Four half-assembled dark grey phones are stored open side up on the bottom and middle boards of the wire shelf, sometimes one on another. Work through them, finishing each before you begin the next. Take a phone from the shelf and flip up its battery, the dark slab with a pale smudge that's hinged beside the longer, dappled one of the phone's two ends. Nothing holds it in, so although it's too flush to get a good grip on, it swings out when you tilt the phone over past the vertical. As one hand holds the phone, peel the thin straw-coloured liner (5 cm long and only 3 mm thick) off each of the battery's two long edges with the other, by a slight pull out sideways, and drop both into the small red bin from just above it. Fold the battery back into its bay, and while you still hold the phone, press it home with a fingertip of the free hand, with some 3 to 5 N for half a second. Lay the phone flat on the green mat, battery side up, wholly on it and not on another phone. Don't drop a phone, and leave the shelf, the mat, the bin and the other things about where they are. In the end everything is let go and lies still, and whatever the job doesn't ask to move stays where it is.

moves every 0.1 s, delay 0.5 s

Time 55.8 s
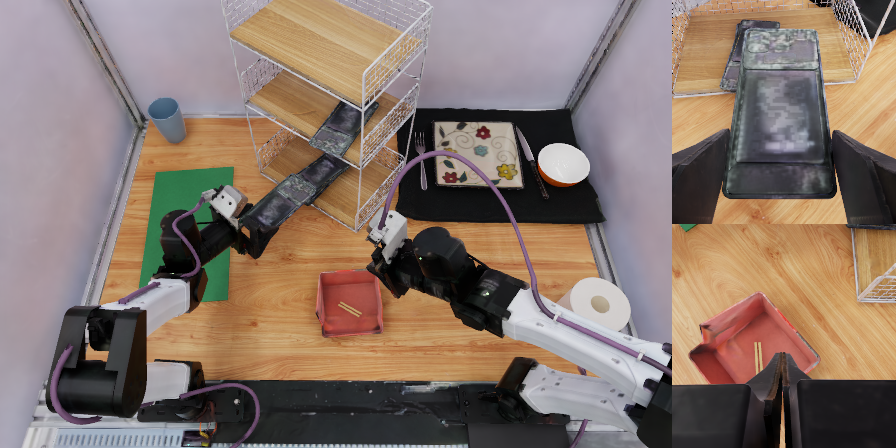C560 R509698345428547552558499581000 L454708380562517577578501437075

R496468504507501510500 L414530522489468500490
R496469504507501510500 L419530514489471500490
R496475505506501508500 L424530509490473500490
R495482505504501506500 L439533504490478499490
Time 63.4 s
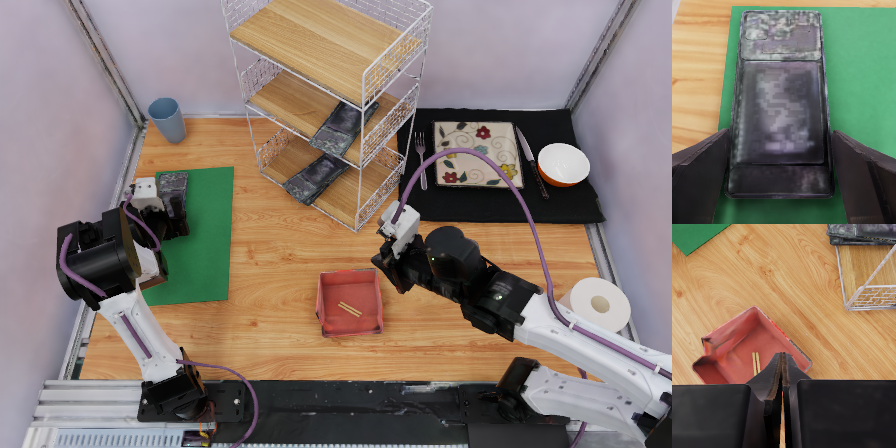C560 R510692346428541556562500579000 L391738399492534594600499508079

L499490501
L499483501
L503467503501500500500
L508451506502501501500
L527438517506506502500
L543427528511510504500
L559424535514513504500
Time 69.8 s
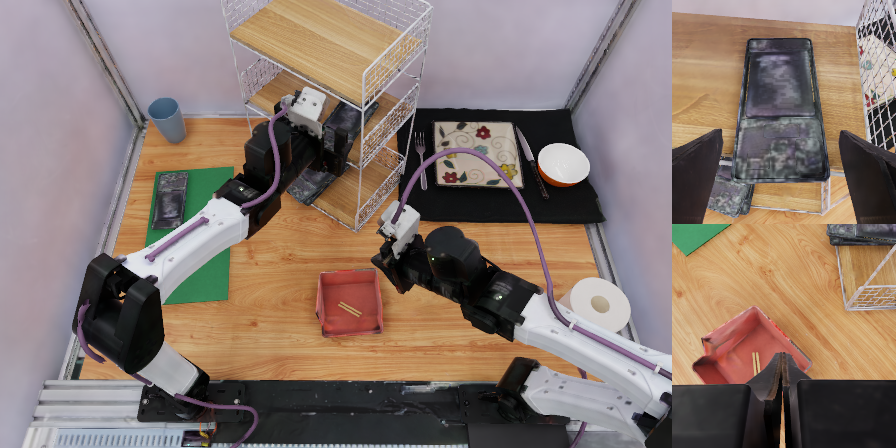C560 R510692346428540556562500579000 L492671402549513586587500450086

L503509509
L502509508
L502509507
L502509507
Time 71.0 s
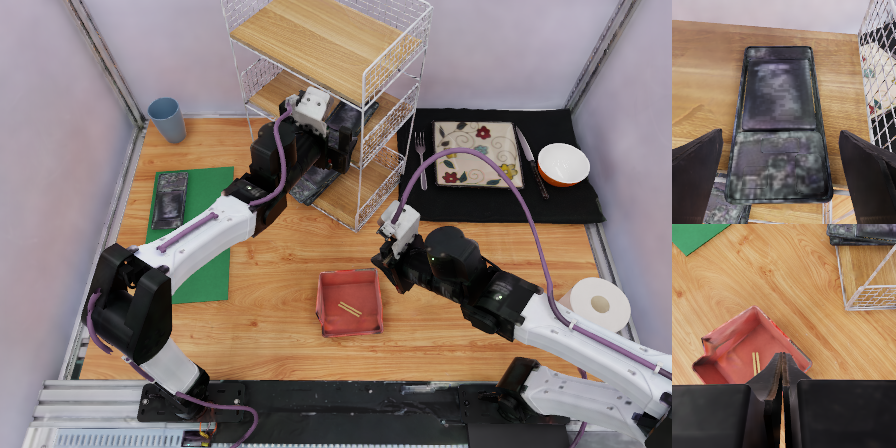C560 R510692346428540556562500579000 L493672405549511586587500451086

hold
hold
hold
R500500500500500500540 L500500500500500500460
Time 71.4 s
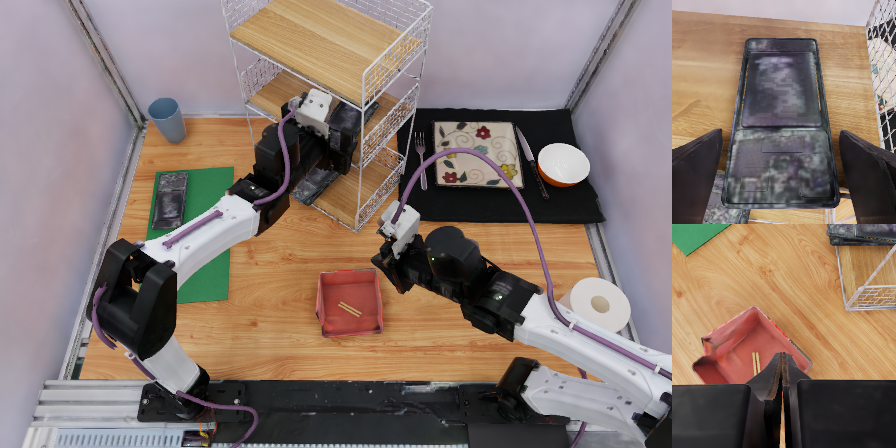C560 R510692346428540556562500579000 L493675406548512587587500451086

R500500500500500500540 L500500500500500500460
R500500500500500500540 L500500500500500500460
R500500500500500500540 L500500500499499500460
R500500500500500500540 L500500500499499500460
R500500500500500500532 L500500500499500500460
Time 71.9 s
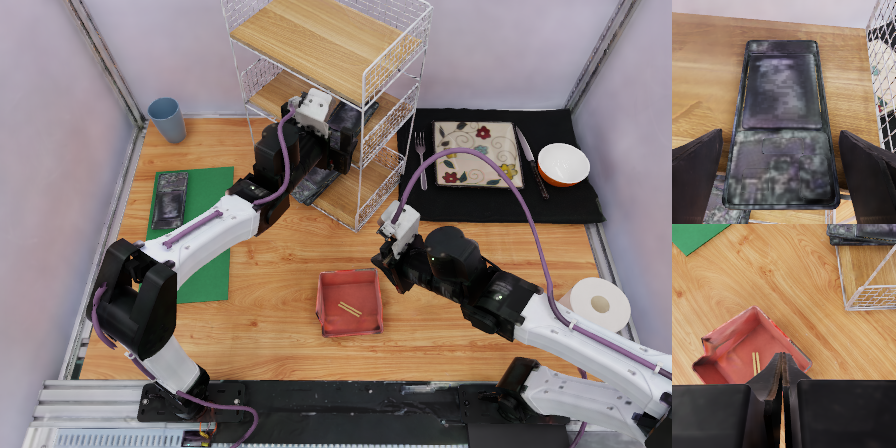C560 R510692346428540556562500579003 L493674406548511587588500452081

R500500500500500500510
hold
hold
hold
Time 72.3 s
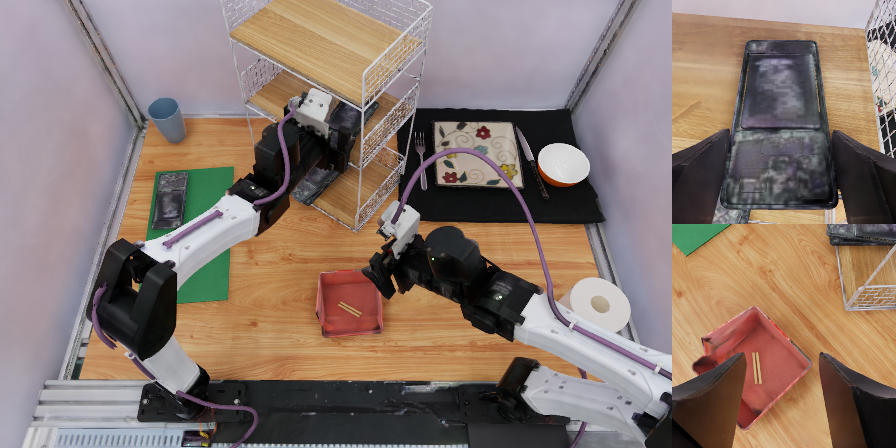C560 R510692346428540556562500579066 L494674406548511587588500452075

hold
L500494500
L500489500
R498498501496500506500 L496480495
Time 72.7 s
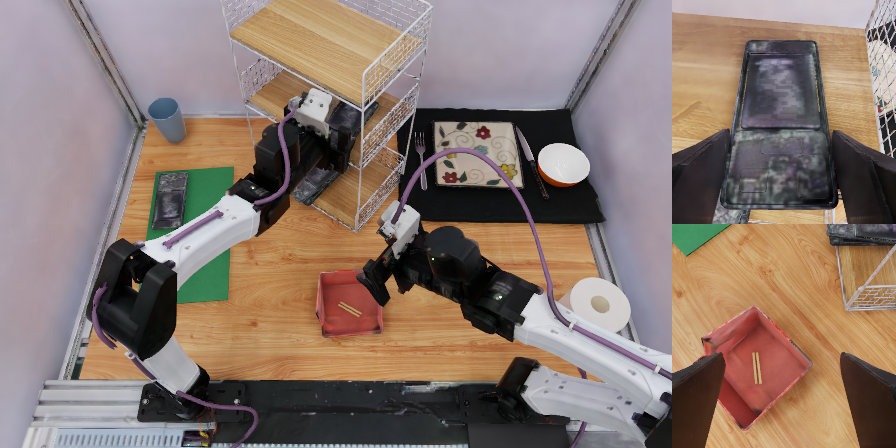C560 R510692346428540556562500579086 L494674406548511587588500452075

R495495501493501512500 L493472491
R491490502486501524500 L481472475
R487487500479500534500 L468472459503500498490
R483486499473499543500 L455473441504500497490
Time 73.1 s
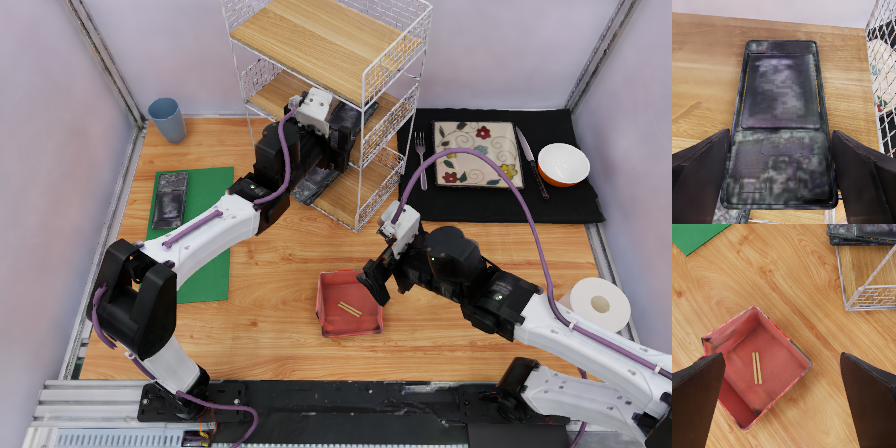C560 R510692346428540556562500579086 L494674406548512587588500452075

R479483497469498549500 L447474431505500497490
R476480495468496551500 L445478430505500496490
R476477495469496550500 L445484431503500496490
R479475496471496549500 L468498437492503479490
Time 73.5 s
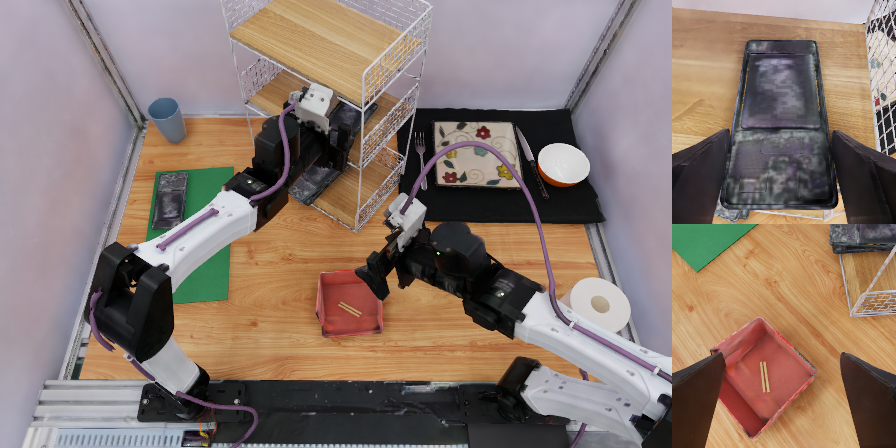C560 R510689348425535556563512577086 L492672404548517586588500452075

R481472497473497548500 L491511442480506463490
R484471499474498547500 L514521451467509448490
R487470499474499547500 L526525457459511440490
R489469500476499545500 L527518463459510441490
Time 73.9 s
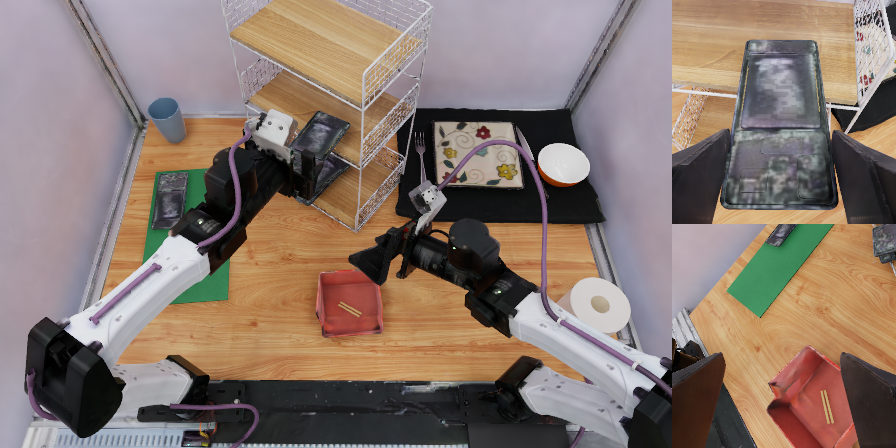C560 R506686350416516551551556565086 L477665383547513587588500453075

R491470499478500542500 L524506466462509443490
R489471504482501536500 L519492471471507451490
R488473508485502530500 L515483476478506457490
R488478510489502521500 L512481482486505467490
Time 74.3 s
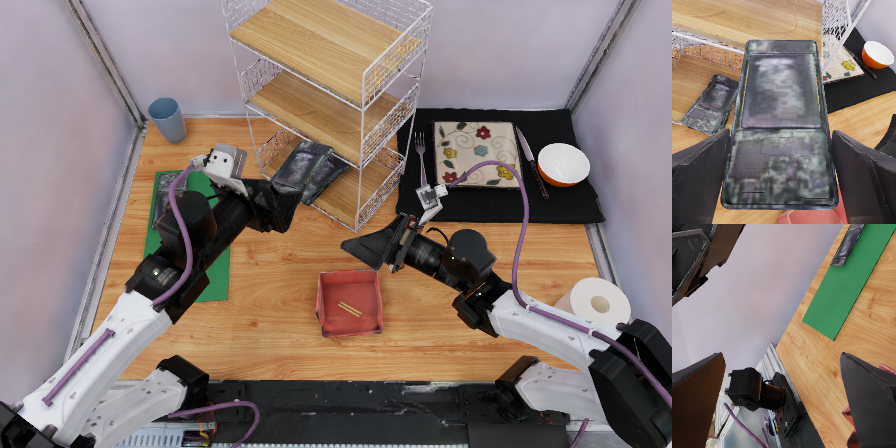C560 R500683350413496550521587545086 L472666365552511585582466454075

R488479512493502515500 L510483486491505474490
R492481509497502510500 L508486490496505482490
R493489507498501506500 L506488493500504488490
R494497504497500503500 L504488494503503491490
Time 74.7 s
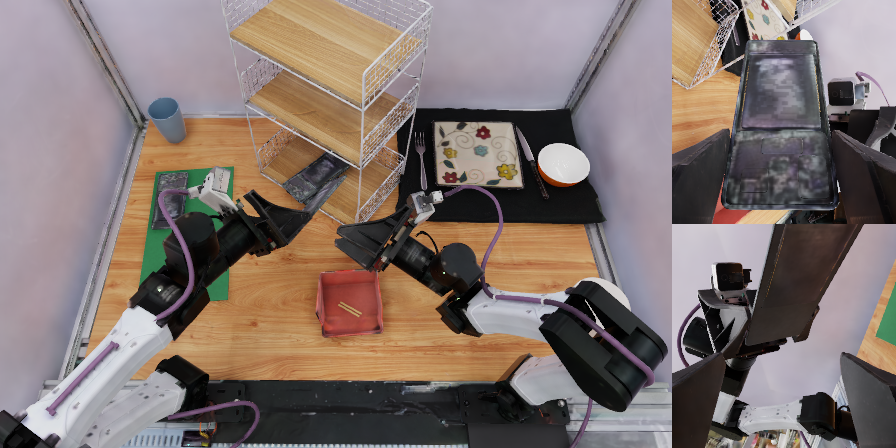C560 R495677351418478553490596525086 L477674357560516578553419476075

R494501502497500502500 L503488496505503493490
R495502501 L503489496506503494490
R496503500 L503490496506503495490
R496503500 L502490496506502496490
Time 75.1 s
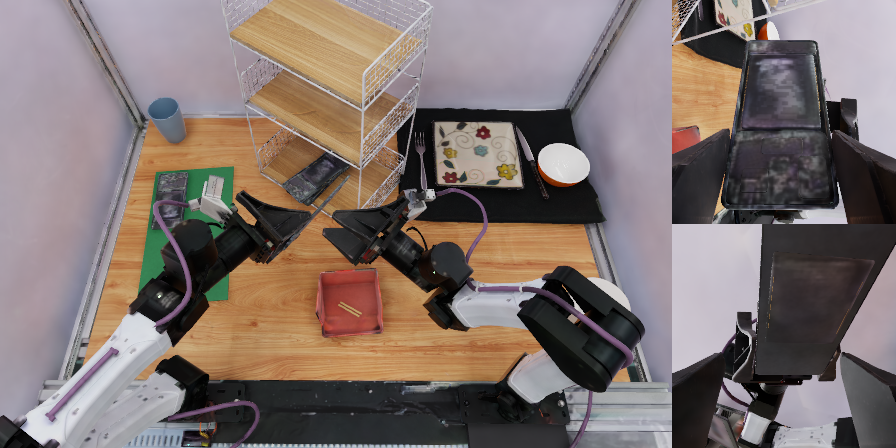C560 R492671354422470555477595520086 L479673354564513576534407488075

R496502500 L501489498505501496490
R496502500 L501489499504501497490
R498501500 L501493500503500498490
L501498500
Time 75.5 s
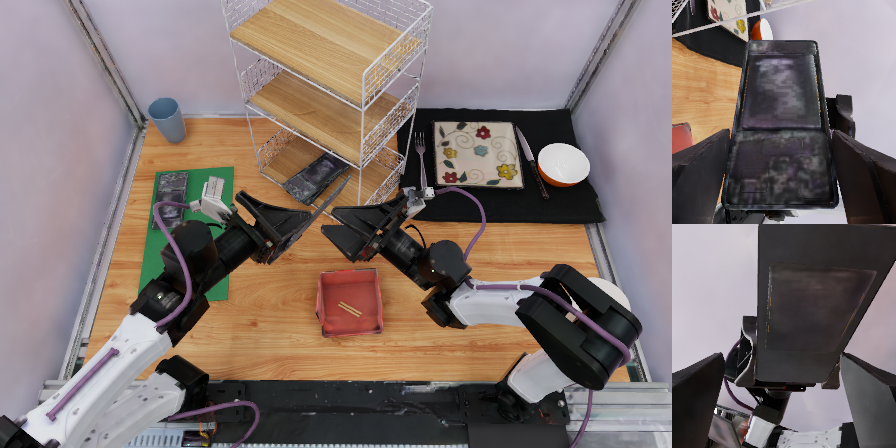C560 R492671355423470556476595519086 L480672353565512575531406488075

hold
L500503501
L499504501
L499504501
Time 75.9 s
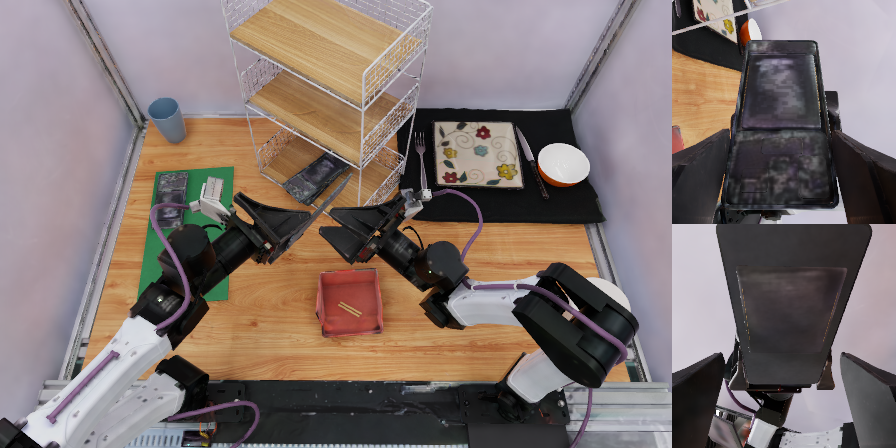C560 R491672355423470556476595517086 L480670353566506575528405484075

L499503501
L499502501
L499502501
L499502501
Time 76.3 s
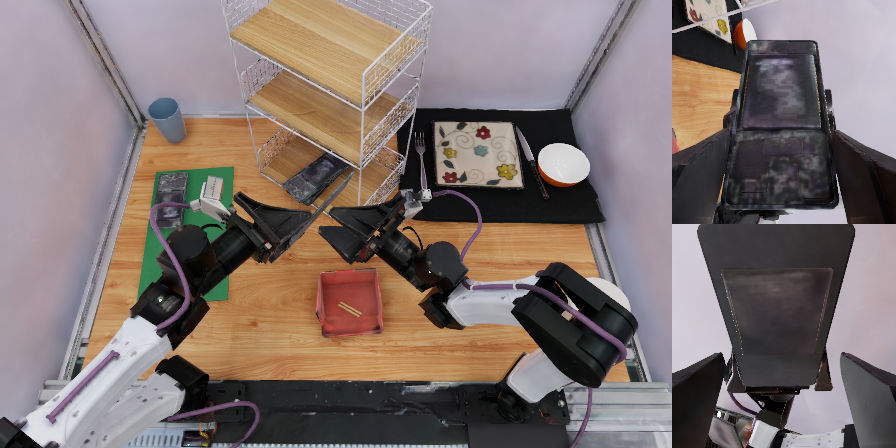C560 R491671355423470556475595517086 L481669352567505574527405482075

L499502501
R497499503 L499502501
R495497506
R493496508
R493497508
R493501508
R493502508
R492501508 L501501499
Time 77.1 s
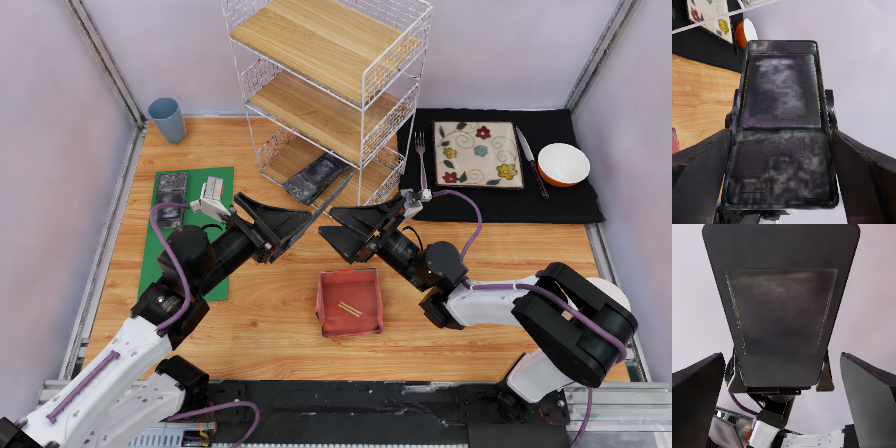C560 R491671355423470556475595517086 L481669352567505574527405482075

R493501506 L502501497
R494500505 L503501496499504500490
R495500505 L505501494499504500490
R496500504 L505501494499505500490
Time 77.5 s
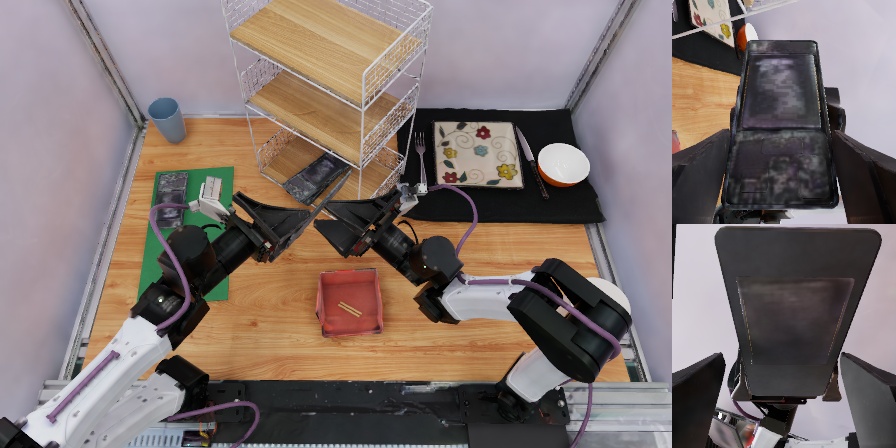C560 R489669357424468556474595518086 L480669353565505576527405483075

R496500503 L506501494499505500490
R497500503 L506501494499505500490
R497500503 L506501494499505500490
R497500503 L505501494499505500490
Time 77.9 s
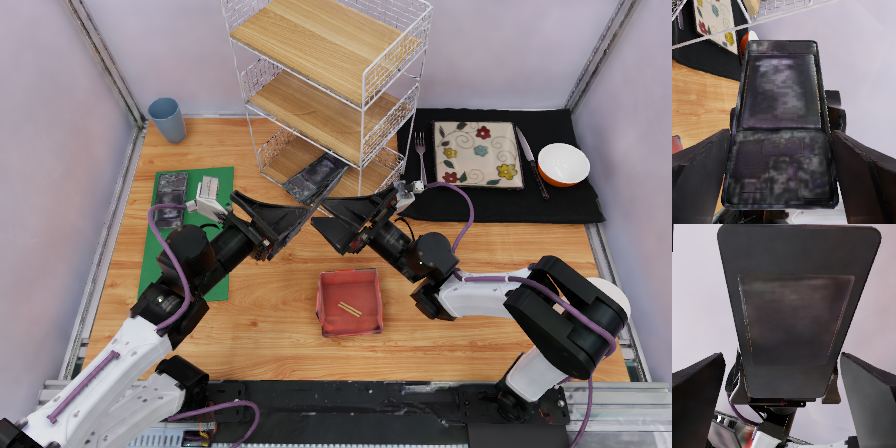C560 R488669358424469556474595518086 L479669354563505578528405484075

R497500503 L505501494499505500490
R498500502 L506501494499505500490
L506500493499505500490
L507500493499505500490
L507499492500505500490
L507499493500505500490
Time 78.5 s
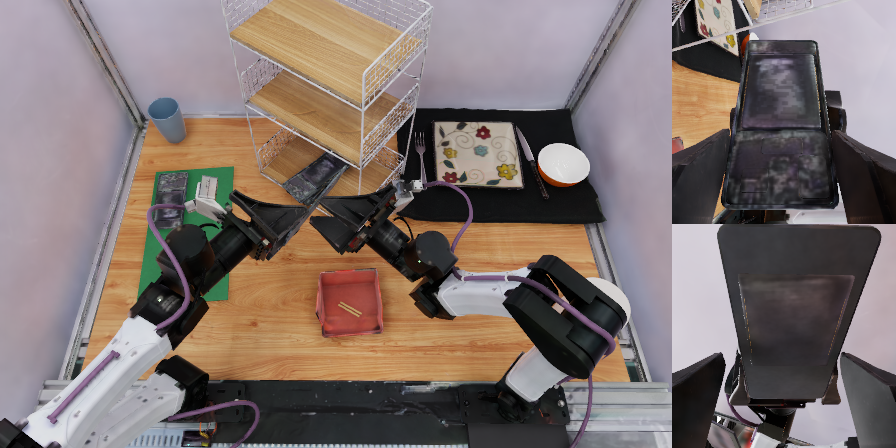C560 R487669359423469557475595517086 L478669355562505578528405484075

L507499493500505500490
L507499493500505500490
L507499493500505500490
L506498493500505499490
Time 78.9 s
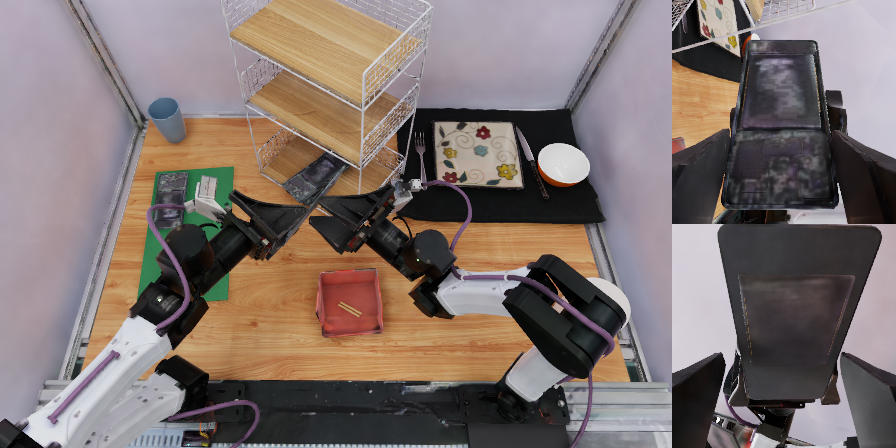C560 R487670359423470557475595517086 L478670355562506578529406484075

L506498493500505499490
L506498493500505499490
R503500498499500500500 L507499493500505499490
R506501496 L507499493499505499490
R508502495 L506499493499505499490
R510503493 L506498493500505499490
R512504491 L506498493500505499490
R514504490 L506498493500505499490
R513504491 L505498495500503499490
R512504492 L503497497
R511504493499501499500 L501497499
R510504494 L500497500
R509504495 L499497501
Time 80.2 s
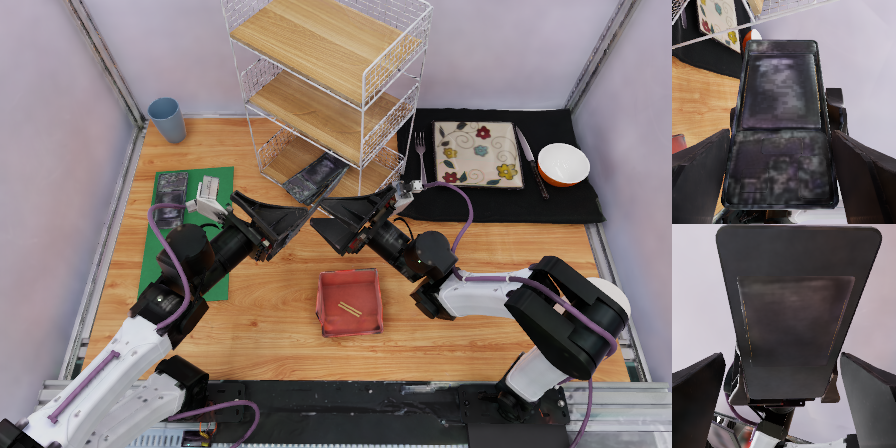C560 R487670358423471556476596516086 L479670354564506577529406484075

R508503496 L498497502
R508503497 L498497502
R508504497 L498497502
R507504497 L498497503
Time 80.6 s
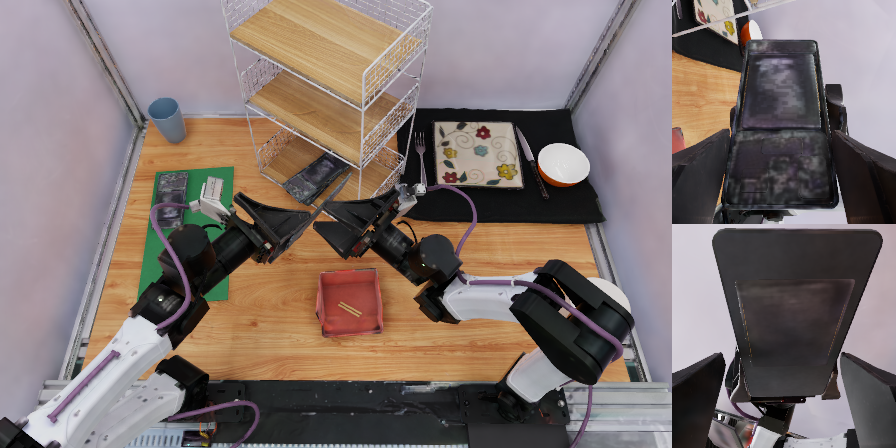C560 R489670357423471556476596516086 L480670353566507575528406483075

R504504498 L496497505501497500490
R502504500 L495498506501496500490
R501504501 L494498507501495500490
R501503502 L494498507501495500490
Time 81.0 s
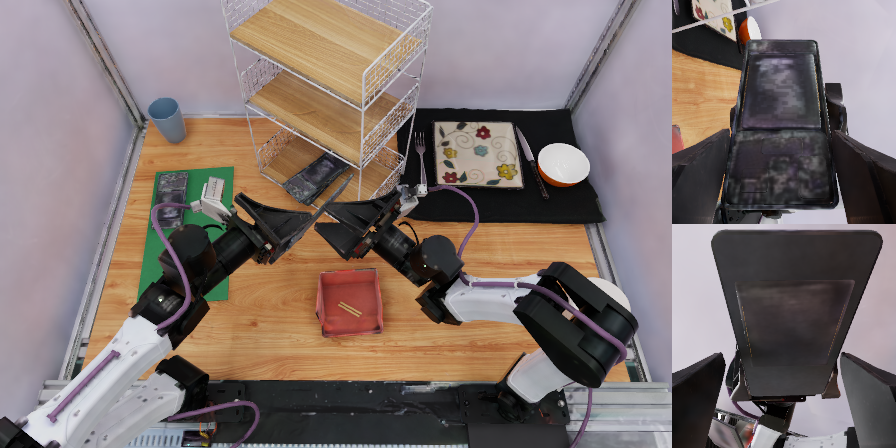C560 R489670356422471556476596516086 L481670352567507574528405483075

R501503501 L495498507502495501490
R500502501 L493498510502494501490
R500502500 L492498510502493501490
L493498509502494501490
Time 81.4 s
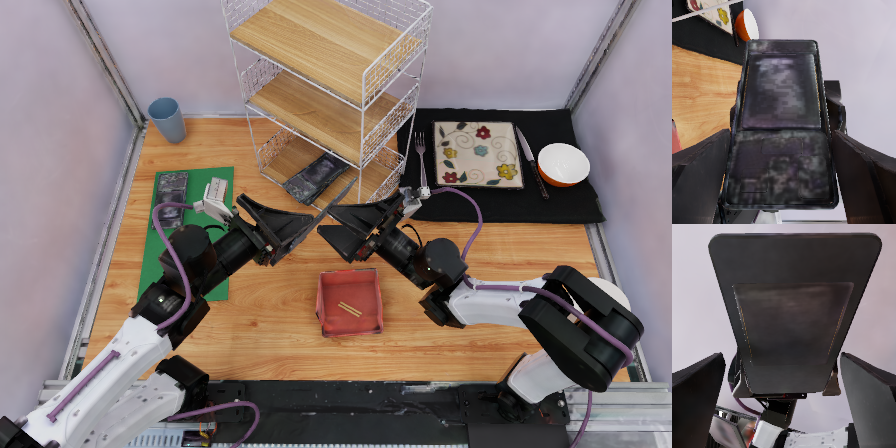C560 R490670355422471556476596515086 L482670351569507572526405483075

L494498508502495501490
L496498506502496501490
L497498504
L498498502
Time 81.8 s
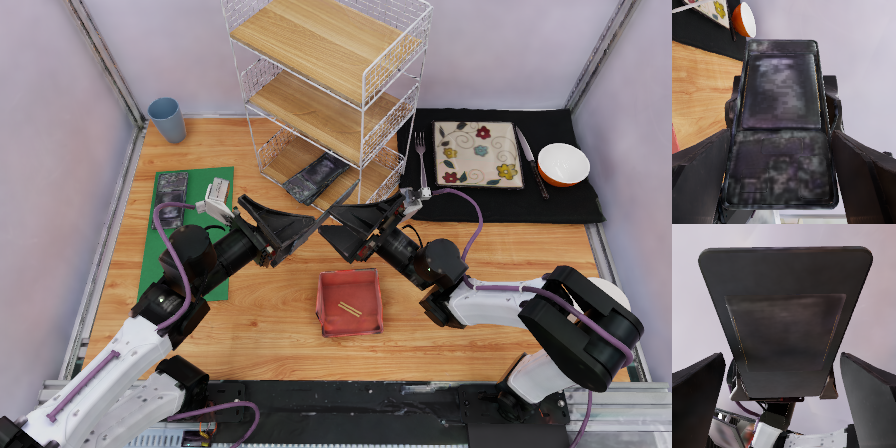C560 R491671355423472557476596515086 L482670350571507571526405483075

L499498501
L500498500
L500498499
L500497499
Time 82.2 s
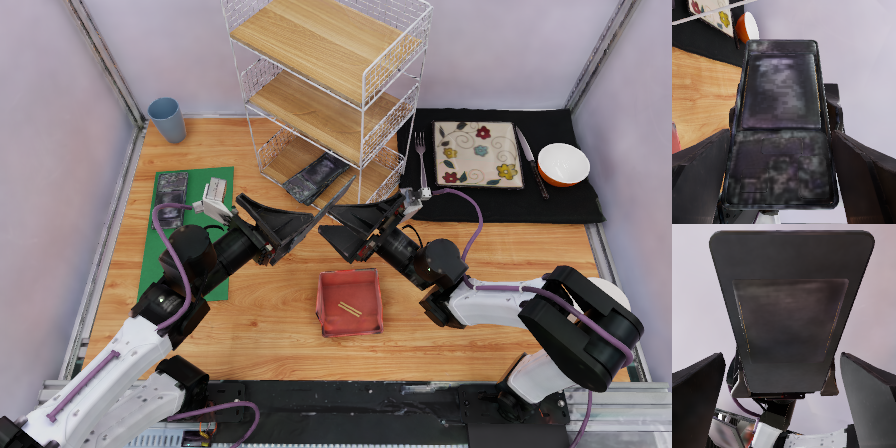C560 R491671355423472557476596515086 L481670352568507573527405484075

L500498499
L500498499
L500498499
L500498499
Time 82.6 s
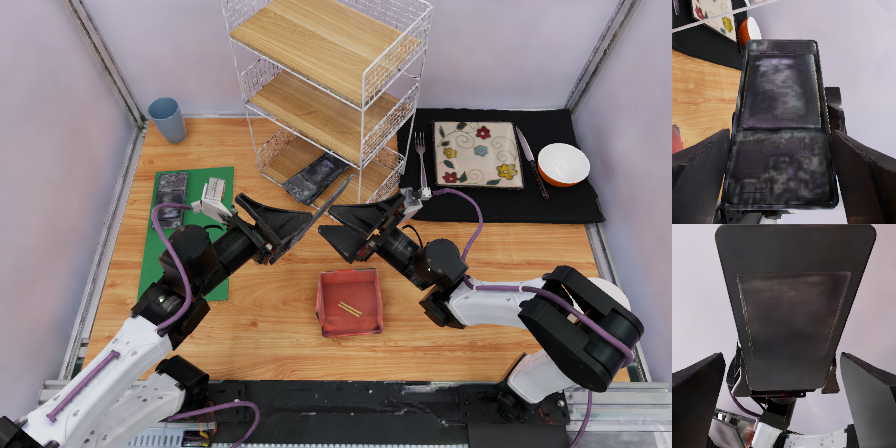C560 R491671355423472557476596515086 L481670352567507574528405484075

L500498500
hold
hold
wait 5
R499502501
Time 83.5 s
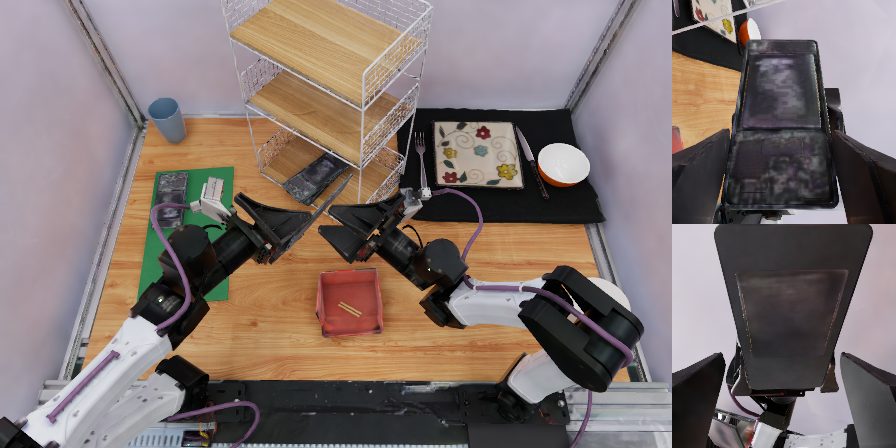C560 R491671355423472557476596515086 L480670352566506575528405483075

R498503503
R496501505
R493500507
R492495507
R491490508
R490486508503499503500
R492487507503499503500
R491488507502499503500 L501501499
R491488507502499503500 L503502497
R492488507502500503500 L503502497
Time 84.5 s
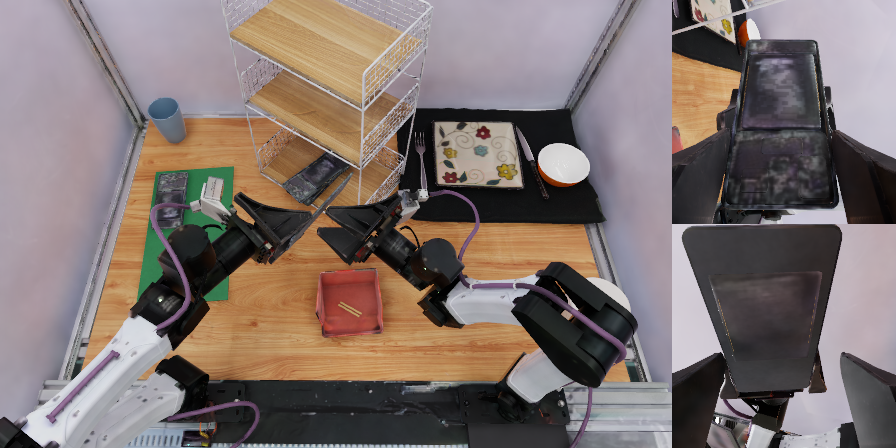C560 R490674356422475557478597513086 L480670352566506575528405483075

R493489506502500503500 L503503496
R494490504502500502500 L504504495499504500490
R495490504 L504504495498504500490
R495490504 L504504495499504500490
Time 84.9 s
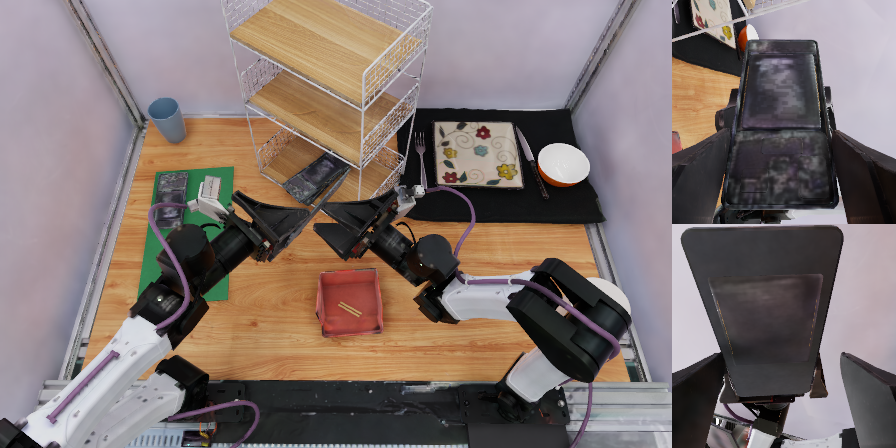C560 R488673358422474557478596514086 L479669353565505576528405483075

R495490504 L504504495499504500490
R496491504 L504504495499504501490
R497494503 L505507494498504502490
R498498502 L505510494497504503490
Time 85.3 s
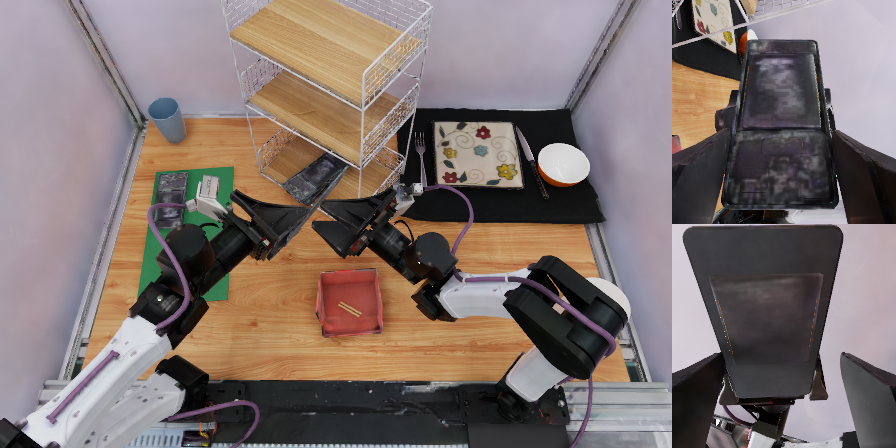C560 R488672359423473557477596515086 L479669354564505577528405483075

R498498501 L506511493497504503490
R498498501 L506510493497504503490
R498498501 L506511493497504503490
R499498501 L505511493497504503490
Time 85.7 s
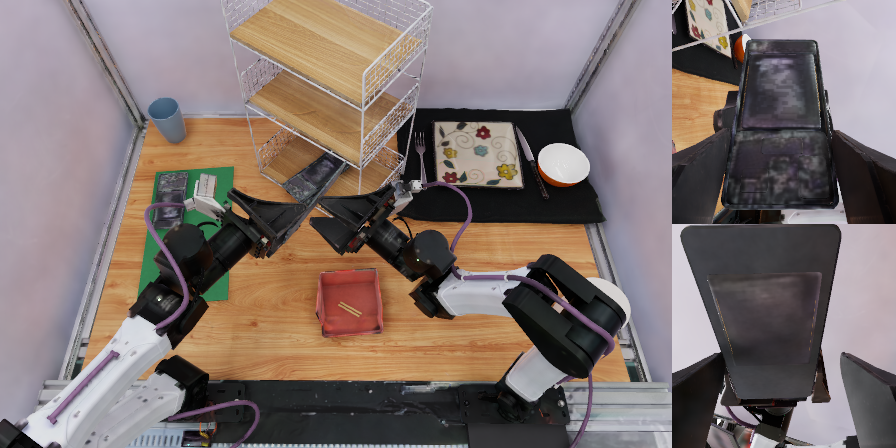C560 R487670359423471557476596516086 L479667355563502578526405482075

R499499501 L505511494497504503490
R499499501 L505511494497504503490
R499499501 L506511493497504503490
R499499501 L506511493497504503490
R499499501 L505511493497504503490
R499498501 L505511494497504503490
R499499501 L503511496497503503490
R498499501 L501511498497502503490
R499499501 L500511498497502503490
R499499501 L498511500497501503490
L496511502497500503490
L497510501497500503490
L497511502497500503490
L497511502497499503490
L497511502497499503490
L497510502497499503490
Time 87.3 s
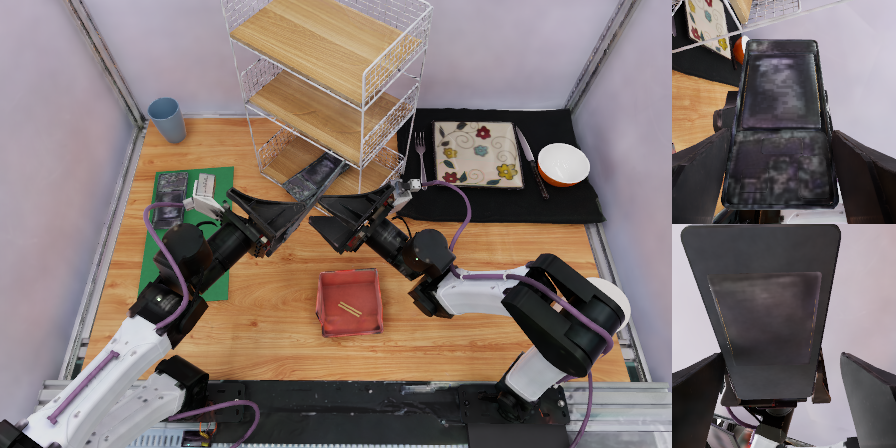C560 R486670360423471557476596516086 L478667355563502578526405482075

L497511502497499503490
L497511502497499503490
L497510502497499503490
L497510502497499503490
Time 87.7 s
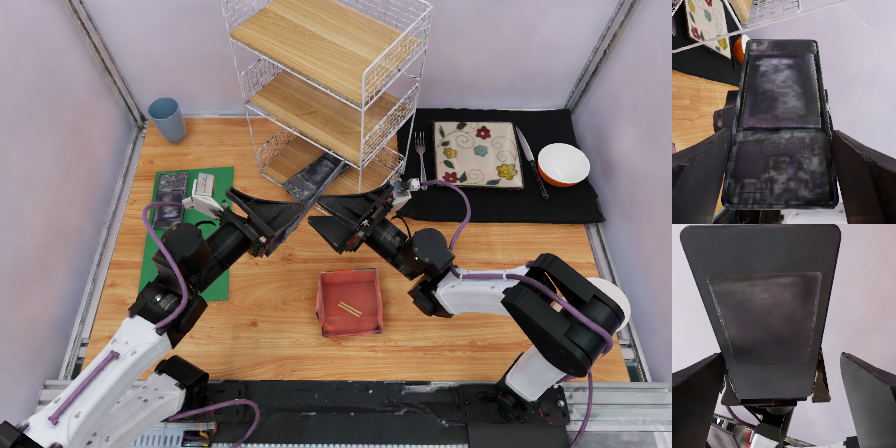C560 R486670360423471557476596516086 L478667355563502578526405482075

R501497500 L498509502498499502490
R501496499 L498507501
R501495499 L499506501
R501495499 L499506501
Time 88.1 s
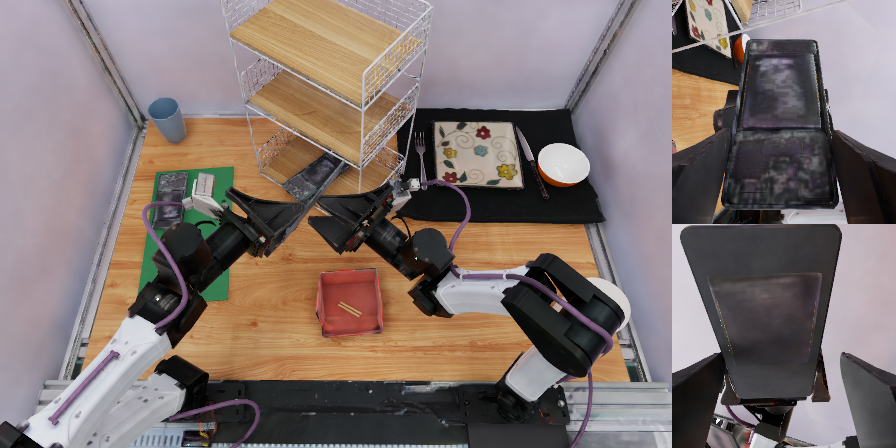C560 R486670360423472557476596516086 L478667355563503577526405482075

R502495500 L499506501
R502495500 L499506501
R502495499 L499506501
R501495499 L499506501
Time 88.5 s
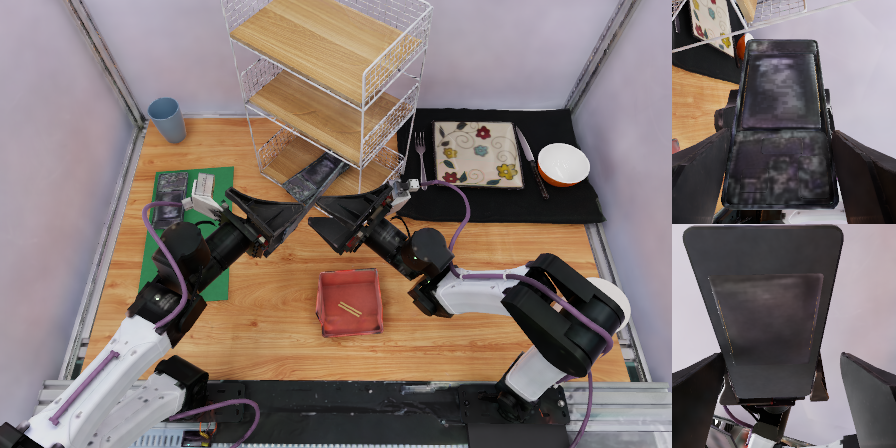C560 R486671360422473557477596515086 L477668355563504577527405483075

R501496499 L499505501
R502496500 L499505501
R502496500 L499505501
R501496499 L499505501
R501496499 L500505501
L499502501
L498495503
L498495503
L501496501500499498490
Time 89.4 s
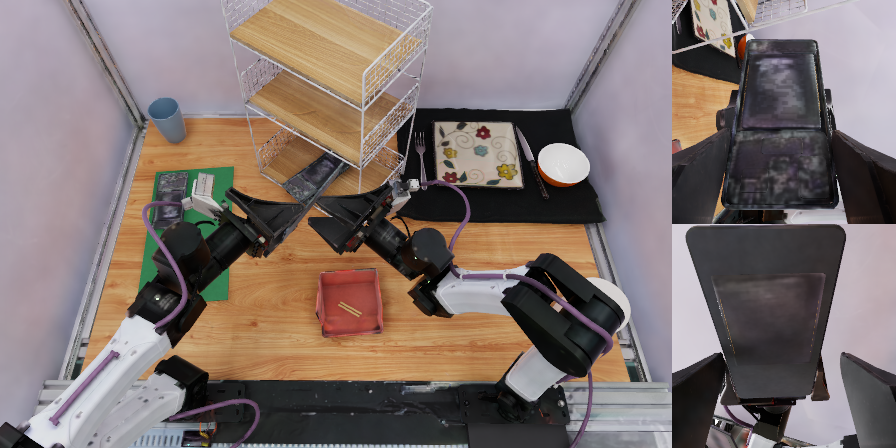C560 R486671360422472557477596516086 L477668355563504577528405483075

L503495498
L504495498500500498490
L505495496500501498490
L505495496500502498490
L504495497
L505495496
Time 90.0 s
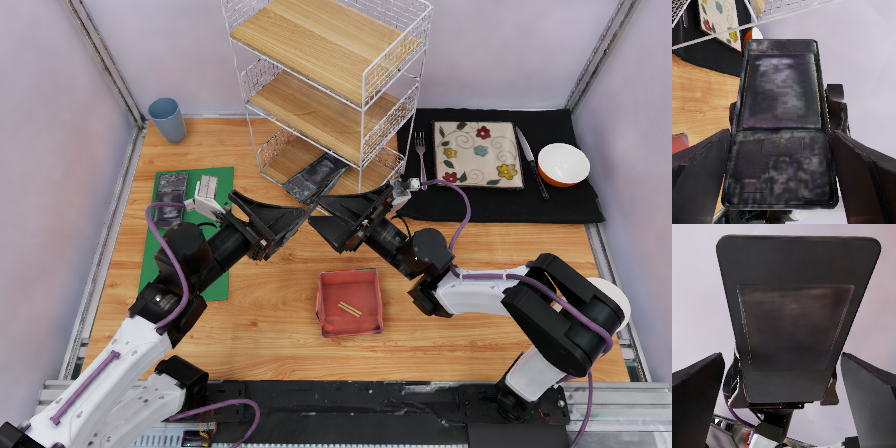C560 R486670360423471557476596516087 L478670355564507577529406484075

L504494497
L503494498
L501494500
L500493501
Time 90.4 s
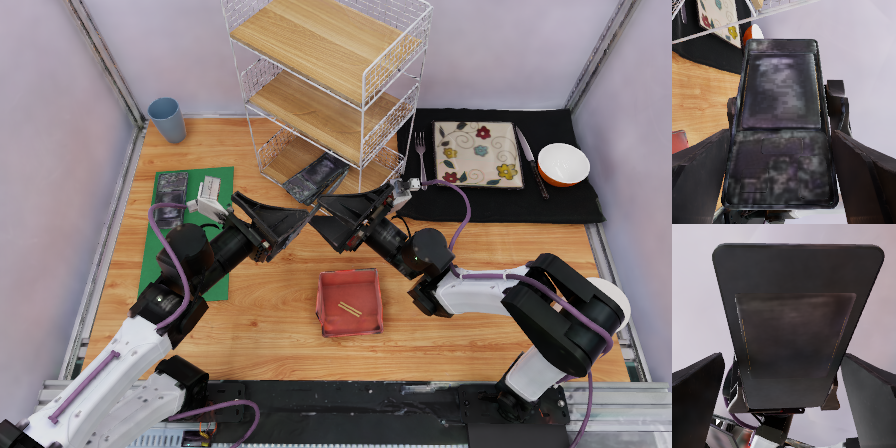C560 R486670360423471557476596516087 L479671354565507576529406484075

L500493501
L500493501
L500493501
L500493501
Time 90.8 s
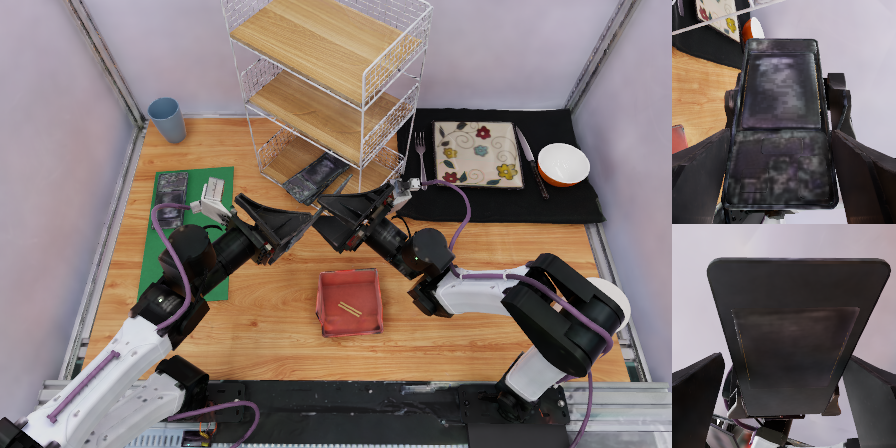C560 R486670360423471557476596516087 L480671352566508574529406484075

L500494501
L499494501
L499494501
L499494501
L499494501
L500494501
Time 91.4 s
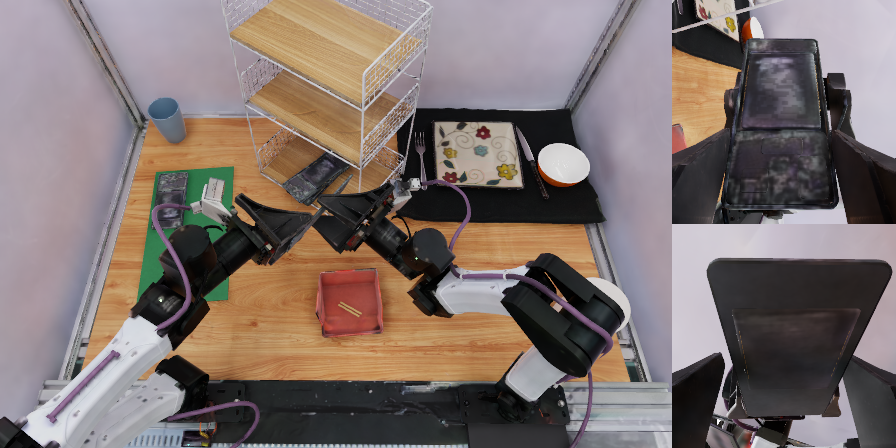C560 R486670360423471557476596516087 L480671352566508574528405484075

L500494501
L499494501
L499495501
R500502500 L500495501
R499502500 L500495500
R499503500 L500496500
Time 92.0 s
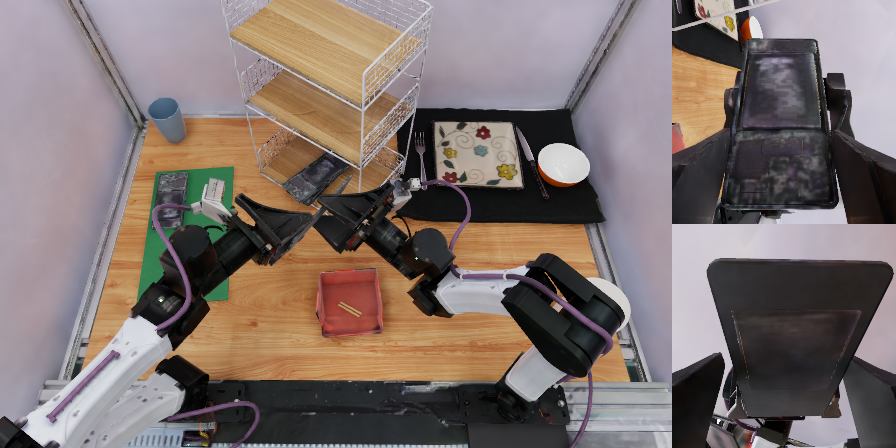C560 R486670360423471557475596516087 L481671352566508574528405485075

R499503500 L499496501
R499503500 L500496501
R499503500 L500496500
R499503500 L500496500
R499503500 L500496500
R499503500 L500496500
R499503500 L500496500
R500503500 L499496501
R499503500 L499497501
R499503500 L500497500
R500502501 L500497500
R500502500 L500498500
R500502500 L499498500
R500502501
R500502501
R500502501
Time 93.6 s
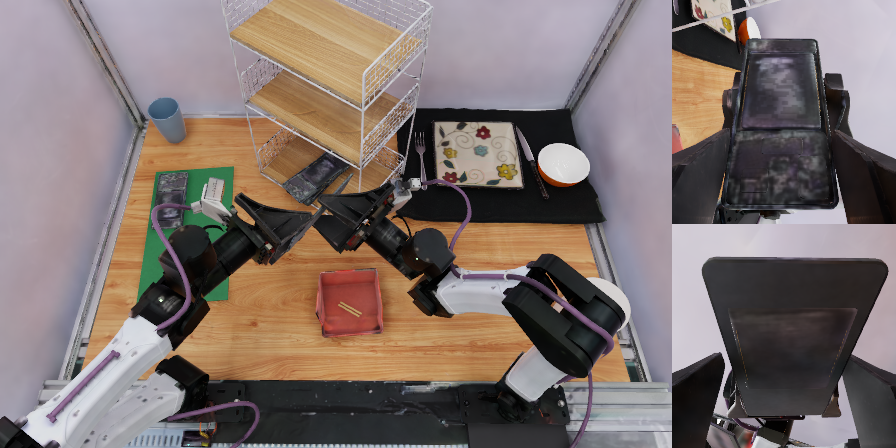C560 R486669360423470557475595516087 L481670352567507574527405484075

R500502501
R500502501
R500502501
R500502501499500500460
R500502500500500500460
R500501500500500500460
R500501500500500500460
R500501500500500500460
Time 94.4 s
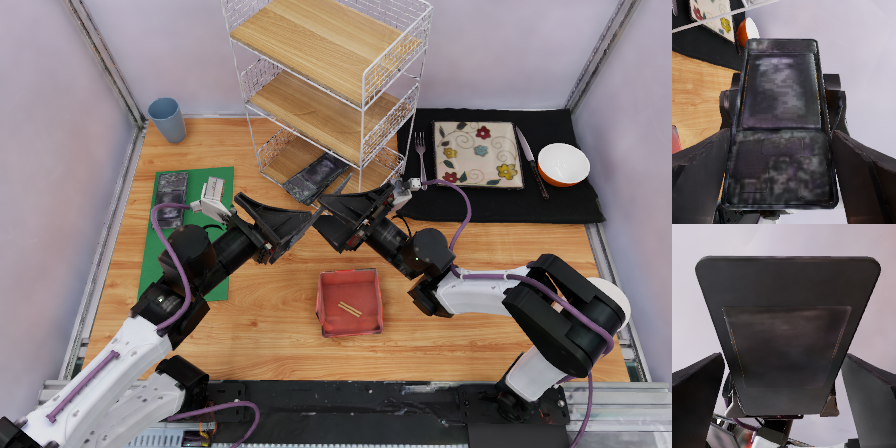C560 R486669360423470557475596516087 L481670352567506574527405484075

R500501500500500500460
hold
hold
hold
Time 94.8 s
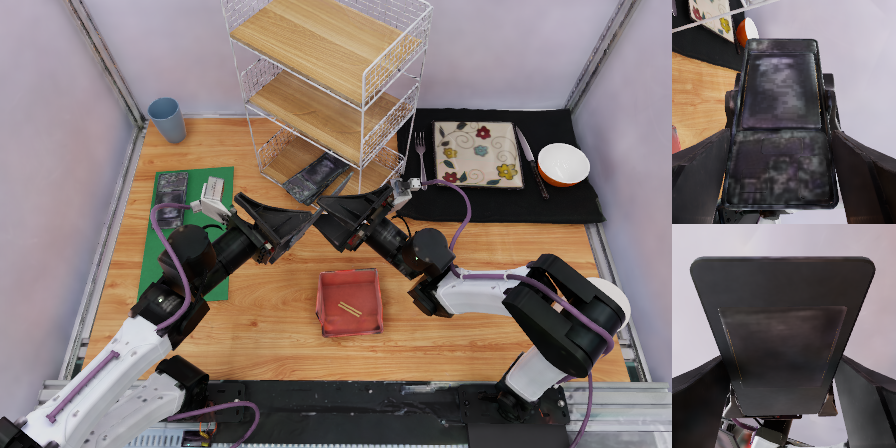C560 R486670360423471557476596516075 L481669352567506574527405483075

hold
L500501500500500500514
L500501500500500500513
L500501500500500500512
L501504501
L501505502
L501505502
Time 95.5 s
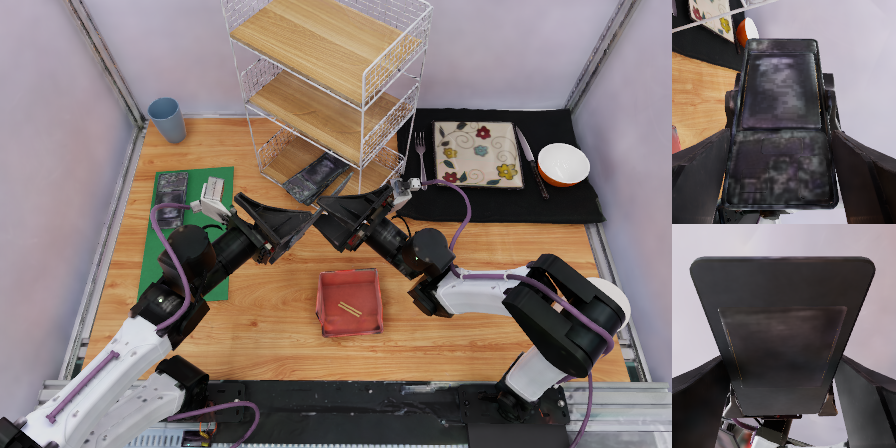C560 R486670360423471557476596516075 L481669352567506574527405483075

L501505501
L497505505499499501500
L492504509499496501500
L486503513499494501500
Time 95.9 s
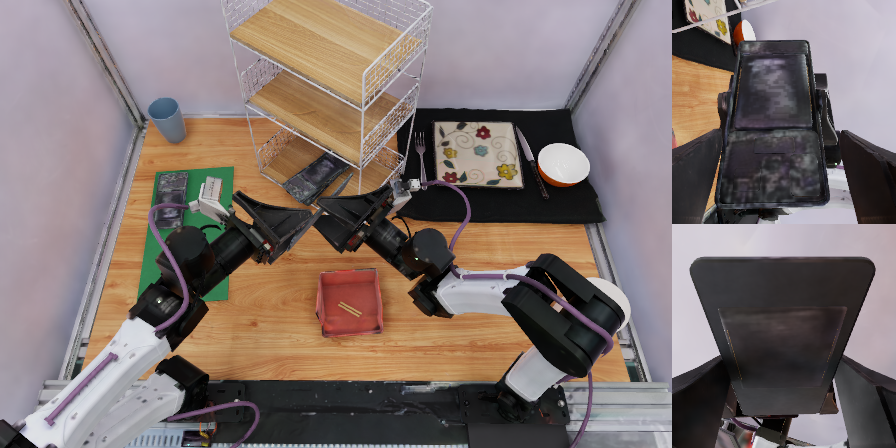C560 R486670360423471557476596515075 L480668352567504574526405482087

L482503515499493501500
R500497499 L483504514498493501500
R501496499 L486506511498494501500
R501496499507503496490 L492506506498497501500
R501496500514505491490 L495506504
R501495500526511482490 L497507503
R502492499536515475490 L498507502
